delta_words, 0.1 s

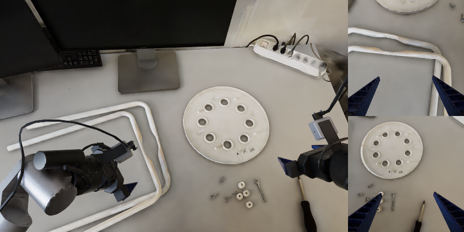R 332 642 219, -19 82 54, 95 1 33, 103. L -141 733 203, 45 82 35, 52 7 -85, 103. Camera 838, 0 89 46, 100 0 0

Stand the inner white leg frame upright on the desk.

L left 3 down 17 near 1 tipnear 2 cw 9 tipleft 8
